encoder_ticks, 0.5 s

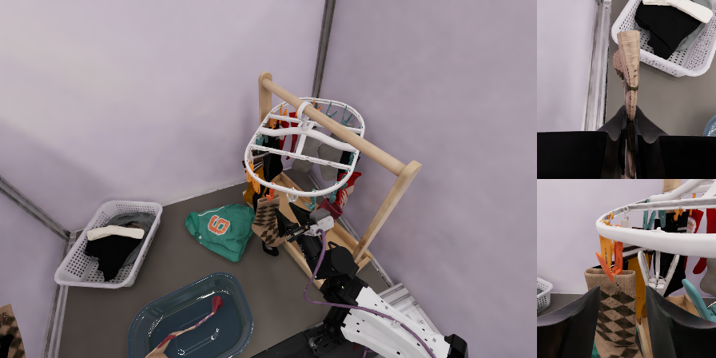R joints 28 35 32 28 20 -6, 281 -233 374, 92 9 37, 12 -99 -6, 42. L joints 59 62 66 -40 53 28, 252 473 288, 93 0 -37, 2 -100 3, 4. Camera -59 -41 916, 63 -26 -73, -38 -92 0
2365,2444,2407,2364,2275,1981,42,2714,2753,2804,1590,2654,2366,4

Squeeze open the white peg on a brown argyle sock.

2365,2444,2407,2364,2275,1981,42,2633,2871,2819,1536,2478,2454,0
